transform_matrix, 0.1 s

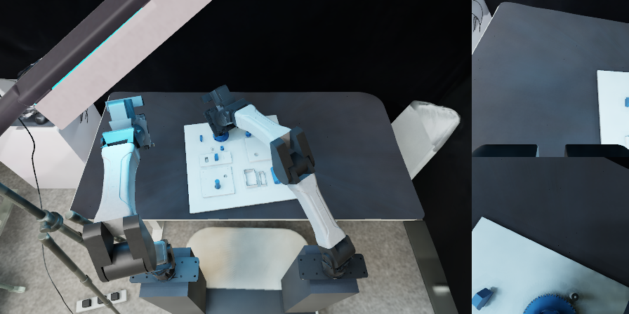R 503 87 38, 51 34 -79, 56 -83 0, 47. L 329 317 197, 70 15 -70, 21 -98 0, 0. Camera -194 41 917, 55 -1 -84, -2 -100 0
right matrix: 0.656 0.556 0.510 0.503 0.437 -0.831 0.343 0.087 0.615 -0.003 -0.789 0.038; gripper: 0.047
left matrix: 0.686 0.209 0.697 0.329 0.149 -0.978 0.147 0.317 0.712 0.003 -0.702 0.197; gripper: 0.000

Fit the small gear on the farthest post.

right matrix: 0.625 0.550 0.554 0.508 0.410 -0.835 0.367 0.088 0.664 -0.003 -0.748 0.083; gripper: 0.048
left matrix: 0.687 0.209 0.696 0.329 0.149 -0.978 0.146 0.317 0.711 0.003 -0.703 0.197
